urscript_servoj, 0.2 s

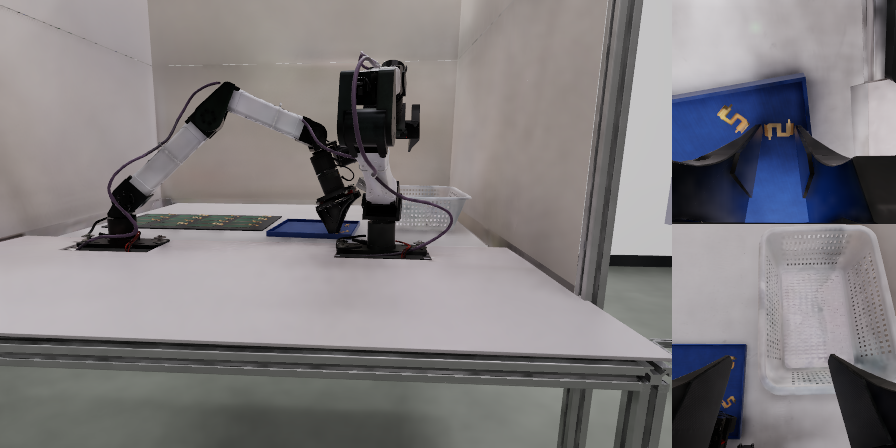R joints -11 34 47 -38 -6 -2, 233 -332 236, 90 -7 -43, -7 -100 0, 94. L joints -73 136 114 -48 13 29, 136 -191 22, -11 -38 -92, -97 25 1, 35. Camera -890 -273 226, 98 8 -18, 8 -100 0
servoj([-0.1851, 0.5945, 0.8240, -0.6661, -0.0967, -0.0383]) # right
rq_move(1) # right
servoj([-1.2683, 2.3691, 1.9894, -0.8374, 0.2191, 0.5138]) # left
rq_move(161) # left

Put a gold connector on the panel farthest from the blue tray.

rq_move(2) # right
servoj([-1.2687, 2.3659, 1.9794, -0.8282, 0.2186, 0.5133]) # left
rq_move(195) # left
